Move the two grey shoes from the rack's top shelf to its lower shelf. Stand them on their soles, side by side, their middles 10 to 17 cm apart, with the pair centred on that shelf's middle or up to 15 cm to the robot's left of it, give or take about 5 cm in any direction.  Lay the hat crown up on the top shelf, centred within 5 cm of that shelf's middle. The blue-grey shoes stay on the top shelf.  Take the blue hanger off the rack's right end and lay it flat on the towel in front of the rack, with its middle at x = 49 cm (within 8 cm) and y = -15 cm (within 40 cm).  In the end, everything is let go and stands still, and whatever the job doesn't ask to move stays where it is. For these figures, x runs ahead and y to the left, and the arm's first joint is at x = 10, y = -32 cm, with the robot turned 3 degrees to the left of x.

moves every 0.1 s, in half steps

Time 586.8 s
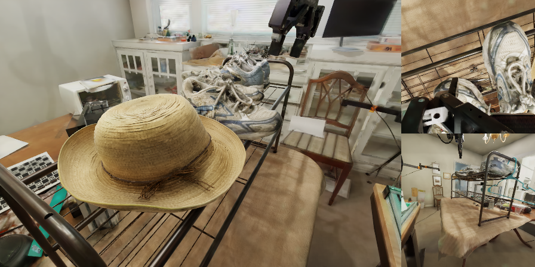C531 R543525360481598499425484435085e662464303

R517498525497500501500
R533498549492500502500
R550496571489498502500
R546496562489498502500
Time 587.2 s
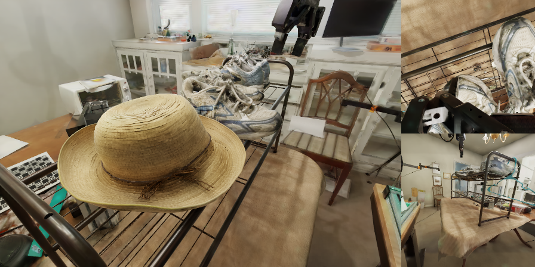C531 R547525366480598497425483436085e662464304

R546496562487496501500
R545494559486496503500
R547492568486496503500
R536490556486496503500
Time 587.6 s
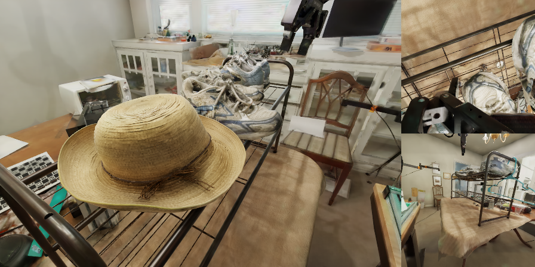C531 R555526376478597492425478437085e663464306

R535490560486496503500
R536492563488496504500
R541492573488496504500
R534492562488496504500
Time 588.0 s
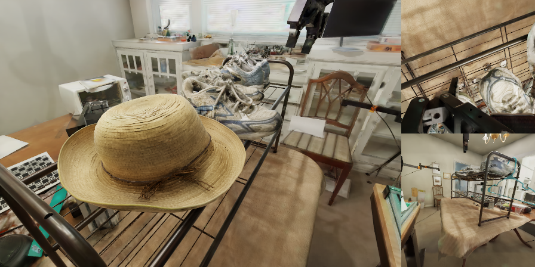C531 R562526386477596487426474438085e662464309

R535494565488496504500
R536496567488496504500
R542496576487496506500
R533496564490496505500
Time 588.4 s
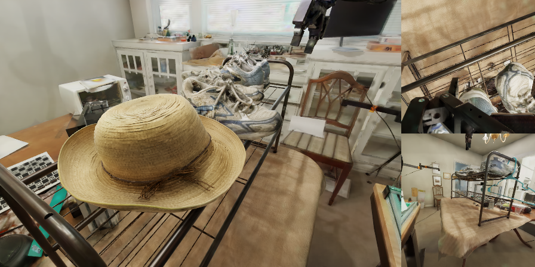C531 R568527395475595483427469439085e660464312

R534498566491496506500
R534500569491496506500
R539502577490496508500
R532500565491496506500
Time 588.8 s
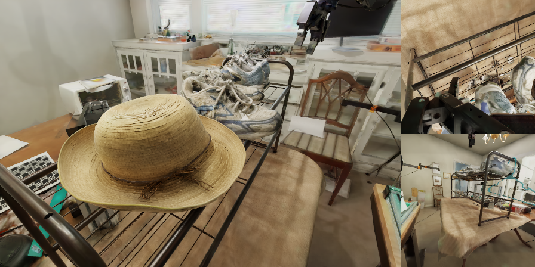C531 R575529405472594480428465440085e657463317

R533502568493496507500
R532506572492496509500
R537508580494496510500
R531506567493498507500
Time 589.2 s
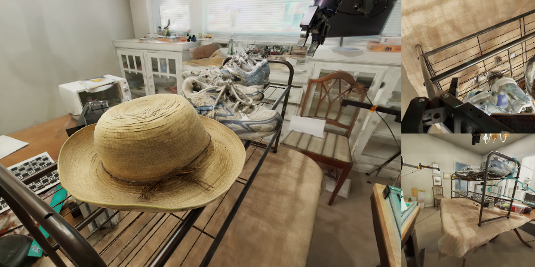C531 R581532415468592477430461440085e653464322

R532510570495498508500
R530512573495498511500
R534516581496496514500
R530512569498496511500
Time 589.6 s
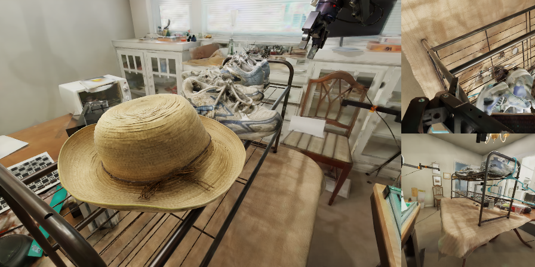C531 R586535424463590476432456441085e649465327

R531518571500498512500
R527520574501498513500
R529526582502498515500
R525520570501498513500
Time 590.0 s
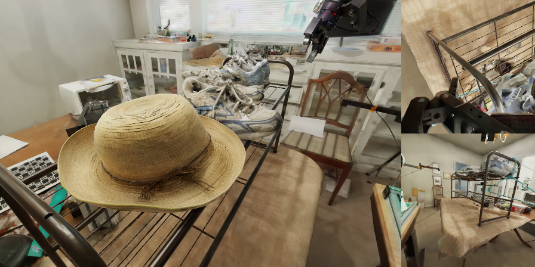C531 R591540434457587477435452441085e646466333

R524528574505500515500
R522532578505500518500
R522538585509502520500
R519530576509502515500
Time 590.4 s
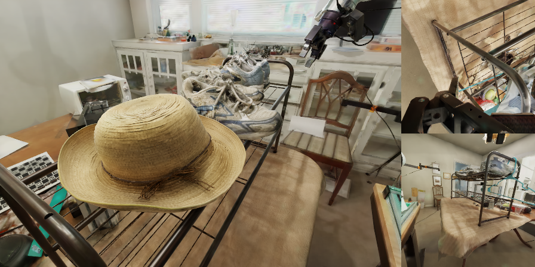C531 R595545442450584478438448441085e642469339

R516538579514504519500
R512542583518504521500
R511548587520506524500
R512540571517504518500
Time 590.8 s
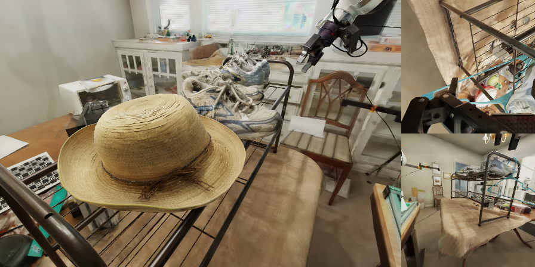C531 R597552452441579485442446439085e640471345

R510546570520506520500
R505550571524508522500
R501550569524508525500
R498560567528510527500
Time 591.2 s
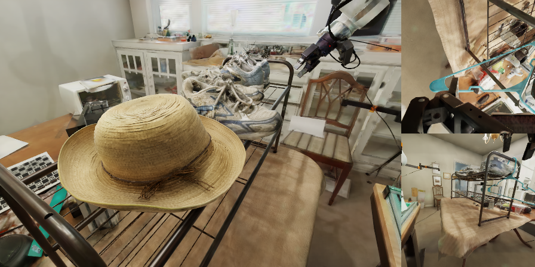C531 R598560462432573495446446436085e638474350

R494566570533512530500
R492554554527512524500
R489556552532512525495
R482556555535514527495
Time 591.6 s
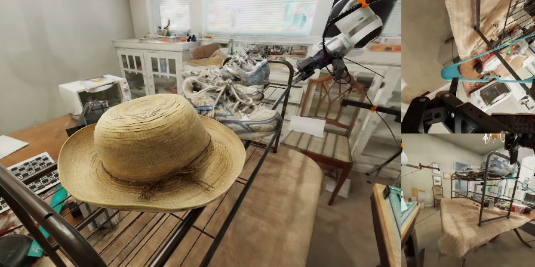C531 R596569470423563509449448432082e637478355

R475558558540518530495
R475564558542520531500
R475564555542520531500
R473562554543520529500
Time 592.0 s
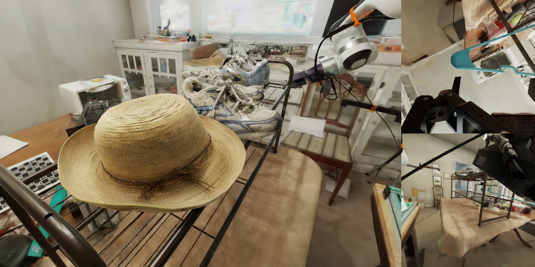C531 R591579478415545528451453427079e635482361

R470556552544522528500
R468552551544522528500
R478534536533514519500
R478526531530512519500
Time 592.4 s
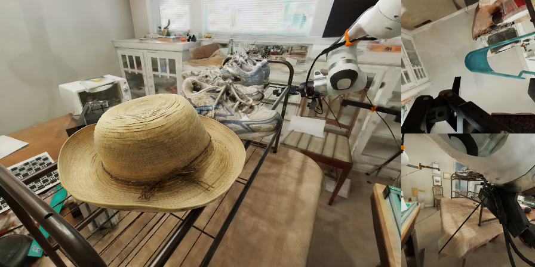C531 R586588483414528543449460424079e633489367

R480514532530512519500
R479510534530512519500
R486508526522510514500
R487508525520508513495
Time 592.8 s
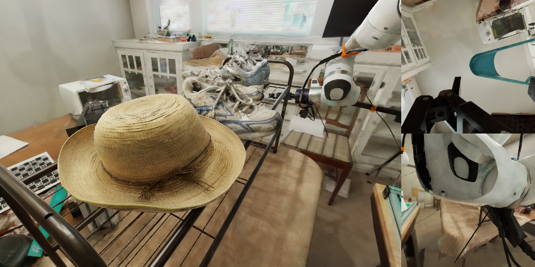C531 R583592486415516550447465423078e632493371

R488502526519508512495
R487498528519506512500
R488500526519506512500
R488502526518506509500
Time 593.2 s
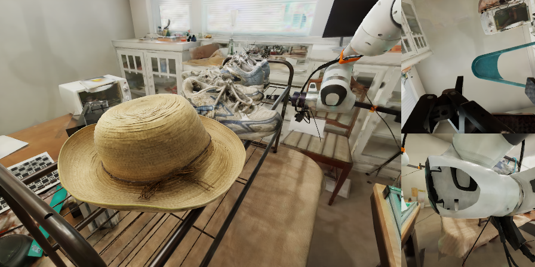C531 R581593487416509554446467422074e631496373

R488504526518506509500
R488504526517506511500
R492500521514506509500
R497496519510504506500
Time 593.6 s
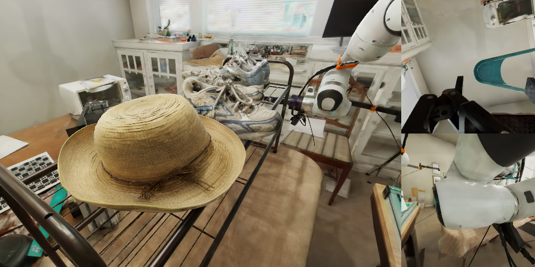C531 R579595489417504556446469422074e630499375

R499492516508502503500
R502488515508502503500
R502486515508502503500
R501488513508502503500
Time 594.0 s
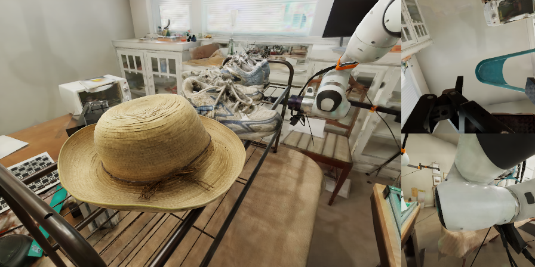C531 R579594490418502557445471422074e631500376

R501492510
R500496507
R500500504
hold
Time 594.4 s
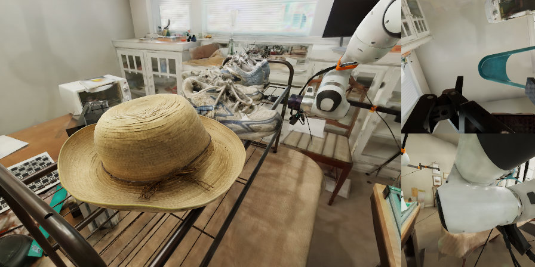C531 R580594491418500557445472421074e631500376

hold
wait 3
R482504505497500501500
R468508510
R458512514496500502500
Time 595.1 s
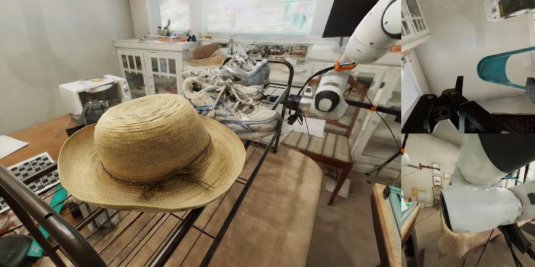C531 R577593491418499557446471421074e631501377

R466514512
R472516515
R477514518495500497500
R477510518493500496500
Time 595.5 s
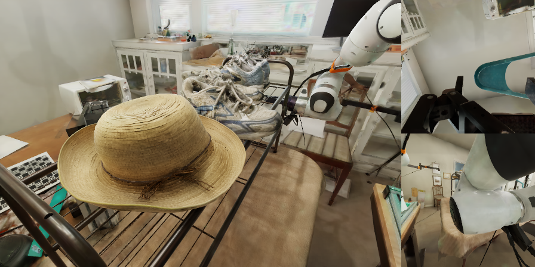C531 R573594493418497557447471421074e630503378

R477510518493500496500
R476508516493502496500
R476510516493502496500
R476510516493502496500
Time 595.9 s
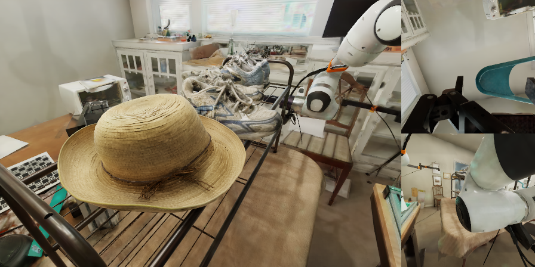C531 R571594495418497557446471421074e629505379

R480510513493500496500
R486510510493500496500
R491510506492500497500
R494512506492502497500
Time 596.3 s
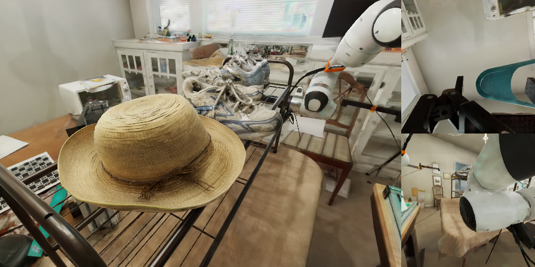C531 R569594496418497556446472420074e628506379

R495510504492502497500
R493510503493502496500
R494506501493500496500
R494504501
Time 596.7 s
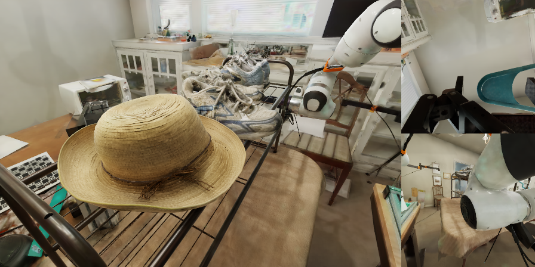C531 R569595496418500557446470422074e628506379

hold
hold
R506500499
R504500498
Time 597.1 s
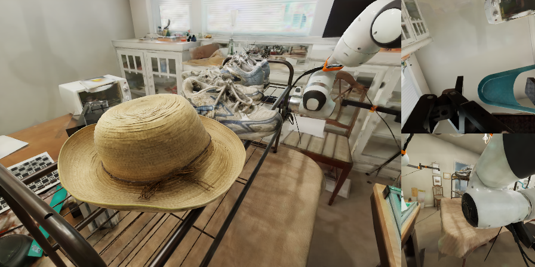C531 R569595497418501557445470422074e627506379

hold
R500500496
R498500496
R498500496
R500500496
R500500496
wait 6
R501498498502500501460
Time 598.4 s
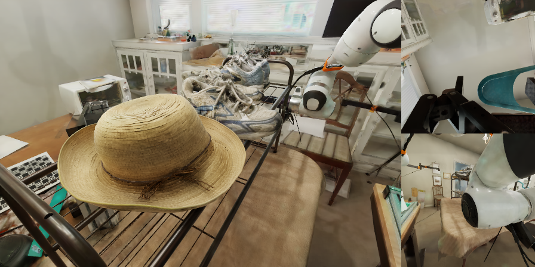C531 R569596496418501557446470422072e627506378

R501498498502500501460
R501496498502500501460
R501496498502500501460
R501496498502500501460
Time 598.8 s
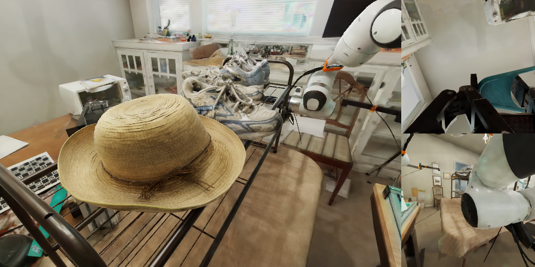C531 R569596496418501557446470422042e627506378

R500496500502500501460
R500496500502500501460
R500496500502500501460
R500496500502500501460
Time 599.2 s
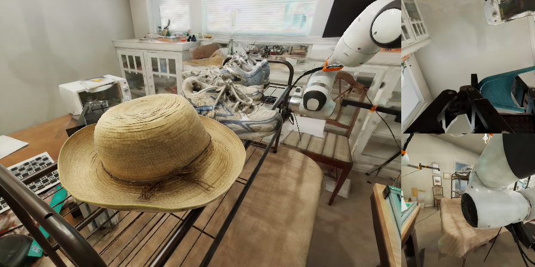C531 R569596496418501557446470422042e627506378

hold
hold
hold
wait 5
R521472516509504494490
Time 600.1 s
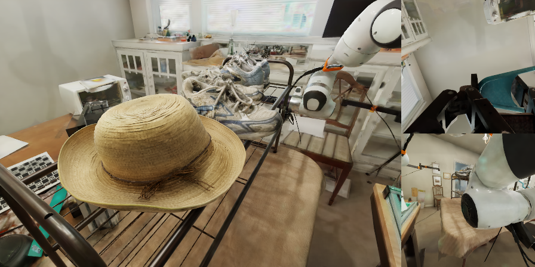C531 R569595496418501557446471421042e627505378

R538446529517506485490
R551418539526508478490
R555404540529508473490
R551400532526508469490
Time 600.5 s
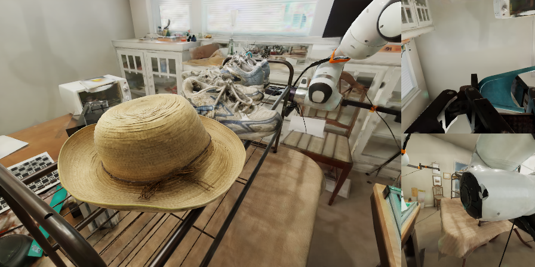C531 R577583502420499560441486420042e629501376

R544402523526510467490
R537402516524510466490
R531402508523510467490
R527400503522508469490
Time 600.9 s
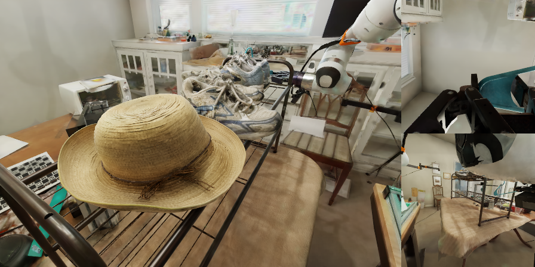C531 R584567506423501564437507423042e631493371

R525396502521508471490
R524394499519508470490
R523390498518508471490
R533398507515508476490
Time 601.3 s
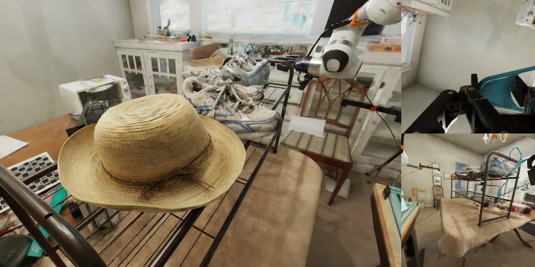C531 R589551508426503567436525427042e633486364

R545408519512508481490e501470465
R543442525505506489490e494490487
R536476530498504492490
R520500529493502496490
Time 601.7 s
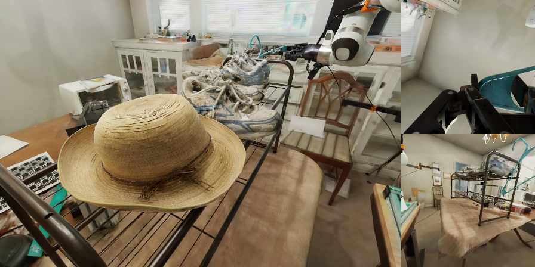C531 R598541510428503569435532431042e634482361

R507508530492500497490
R501508532494498498490
R499510535494498498490
R499510535
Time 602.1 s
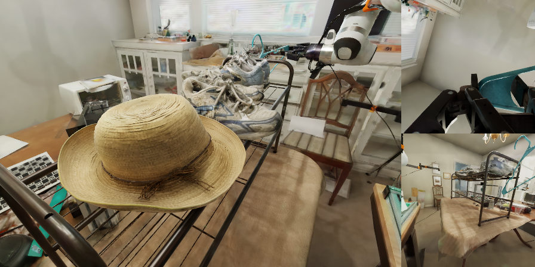C531 R600541511429504570434530431042e634483361

R501508536
R502508534
R499506532
R495504527
